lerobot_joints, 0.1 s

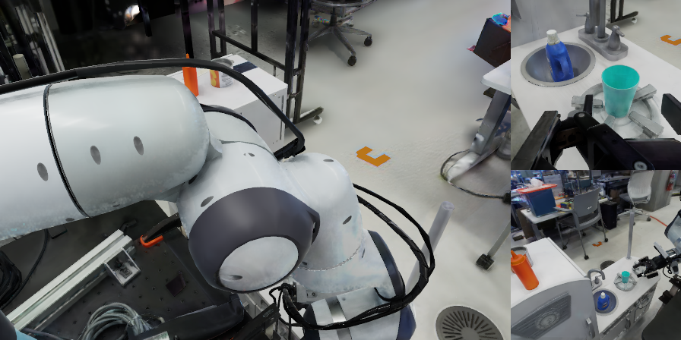R joints -17 86 -4 -80 99 114 15, 583 -3 94, 48 77 -41, 84 -54 -1, 70. Camera 161 -345 913, 44 61 -66, 81 -58 0
{"j1.pos": -17.3, "j2.pos": 86.2, "j3.pos": -3.7, "j4.pos": -80.5, "j5.pos": 98.9, "j6.pos": 113.6, "j7.pos": 15.1, "grip.pos": 79}

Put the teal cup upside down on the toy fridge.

{"j1.pos": -14.9, "j2.pos": 94.7, "j3.pos": -2.6, "j4.pos": -69.4, "j5.pos": 100.5, "j6.pos": 115.8, "j7.pos": 17.6, "grip.pos": 79}
